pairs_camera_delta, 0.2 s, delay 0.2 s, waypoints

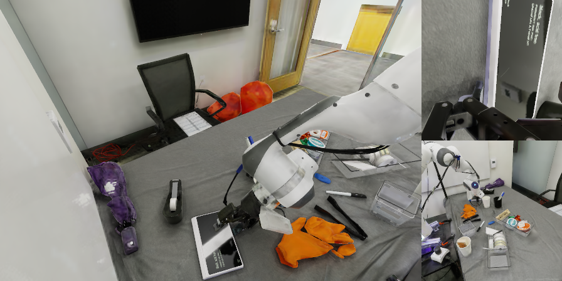R 44 289 647, -64 72 28, -70 -40 -59, 87. Camera 660, -3 -79 -61

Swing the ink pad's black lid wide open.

position x=-12 y=+1 z=-3 rotation rx=+0.3 ry=+0.4 rz=+0.2
